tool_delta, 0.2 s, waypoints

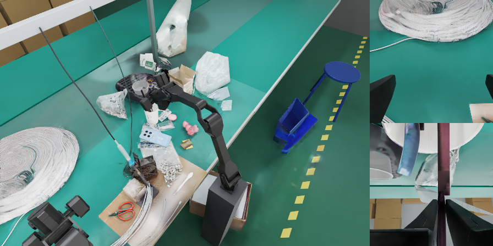R -211 874 943, -72 56 41, -50 -2 -86, 6. L -421 778 266, -61 64 47, 61 0 79, 86. Camera 1052, 0 75 66, 100 0 0

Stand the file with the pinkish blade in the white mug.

R514500510500500500494 L500500500500500500501
